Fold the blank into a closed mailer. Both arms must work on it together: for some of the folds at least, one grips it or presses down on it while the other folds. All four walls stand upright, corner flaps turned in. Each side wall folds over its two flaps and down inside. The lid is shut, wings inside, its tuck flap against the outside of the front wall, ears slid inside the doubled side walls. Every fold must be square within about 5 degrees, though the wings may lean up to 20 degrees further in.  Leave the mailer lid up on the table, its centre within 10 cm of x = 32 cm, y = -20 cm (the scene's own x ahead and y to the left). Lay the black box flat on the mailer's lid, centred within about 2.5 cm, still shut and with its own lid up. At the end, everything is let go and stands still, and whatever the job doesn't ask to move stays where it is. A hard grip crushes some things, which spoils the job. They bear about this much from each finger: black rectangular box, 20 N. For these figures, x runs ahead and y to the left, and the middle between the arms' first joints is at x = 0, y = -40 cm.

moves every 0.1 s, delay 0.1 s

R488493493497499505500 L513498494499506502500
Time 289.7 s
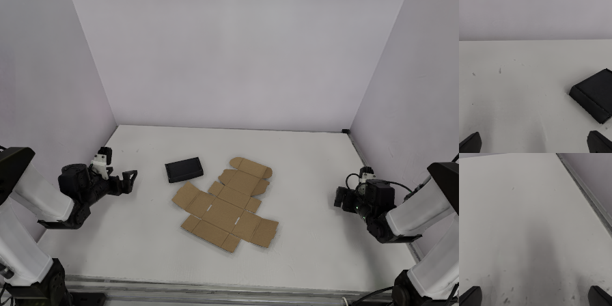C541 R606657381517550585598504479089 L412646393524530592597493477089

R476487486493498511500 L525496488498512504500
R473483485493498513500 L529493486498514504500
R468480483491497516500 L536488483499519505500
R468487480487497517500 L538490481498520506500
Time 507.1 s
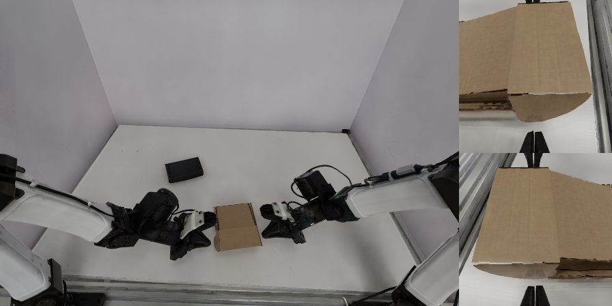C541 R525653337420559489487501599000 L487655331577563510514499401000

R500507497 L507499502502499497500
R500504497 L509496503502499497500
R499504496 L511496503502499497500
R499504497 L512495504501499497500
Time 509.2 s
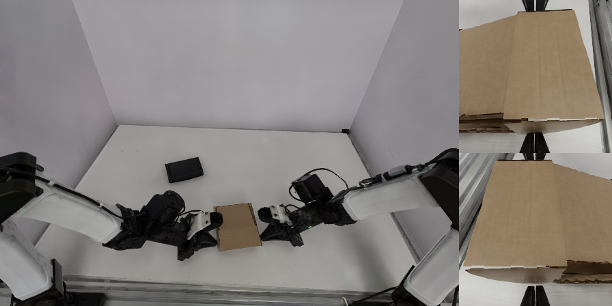C541 R524654336420560489487501599000 L492655332579560512515500401000

hold
R499499500 L500501499
R498499500
R497499499 L501501500
R496499499
R496499499
R497499500
R498499500
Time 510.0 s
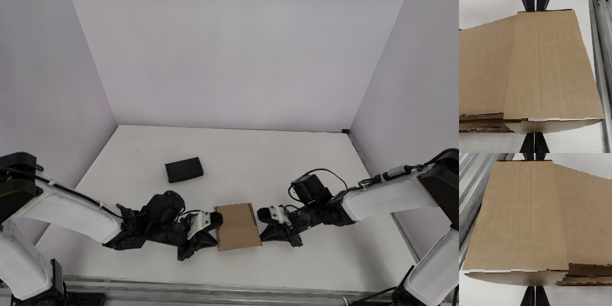C541 R524655336421560489487501599000 L492655332579560512515500401000

R498498500
R498498500
R498499501
R498498501
R499498501
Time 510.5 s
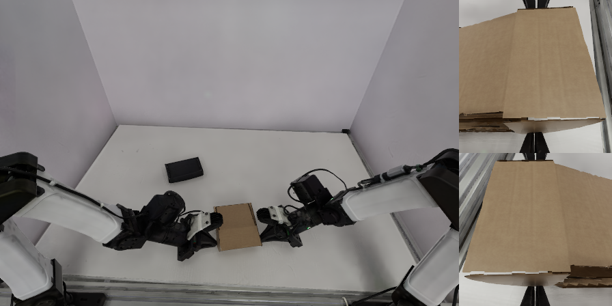C541 R523655336421560489487501599000 L492655332579560512515500401000

R499498501
R499498502
R499498502
R499498501
R499498501
R499499501
R499498501
R499498502
R499499501
hold
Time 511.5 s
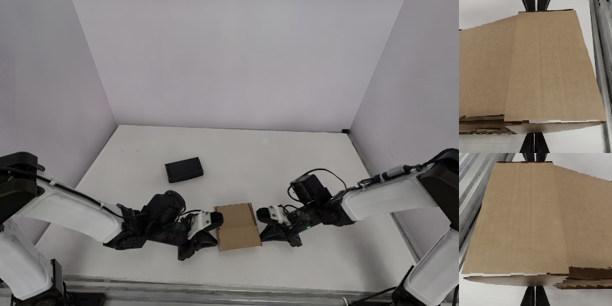C541 R523654336420559489487501599000 L492655332579560512515500401000

hold
hold
L501501500
hold
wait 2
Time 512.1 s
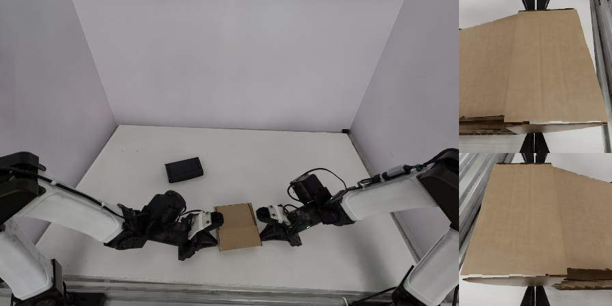C541 R523654336420559489487501599000 L492655332579560512515500401000

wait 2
R505498500
R510495501
R521482501499500503500
R532470501499499506500
R530483500499499509500
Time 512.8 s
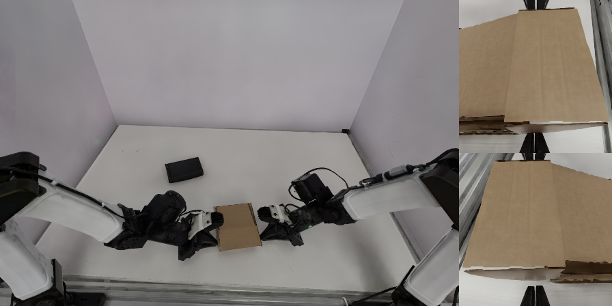C541 R527651338420559491489500599000 L492655333579560512515500401000

R523505493497497510500
R513520485495495507500
R503520486495495505500
R494507492499496505500
